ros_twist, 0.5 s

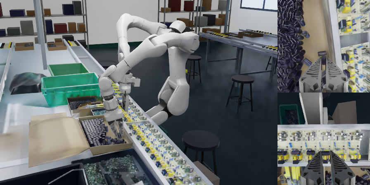R 401 75 77, 4 1 -100, -1 100 1, 34. L 516 330 27, -21 3 -98, -97 14 21, 16. Camera 906 1753 826, -32 -88 -34, -94 34 0

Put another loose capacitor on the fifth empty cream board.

right_twist: {linear: {x: 0.000, y: 0.000, z: -0.012}, angular: {x: 0.00, y: 0.00, z: 0.00}}
right_gripper: {position: 0.030}
left_twist: {linear: {x: 0.002, y: 0.002, z: 0.004}, angular: {x: 0.00, y: 0.00, z: 0.00}}
left_gripper: {position: 0.012}
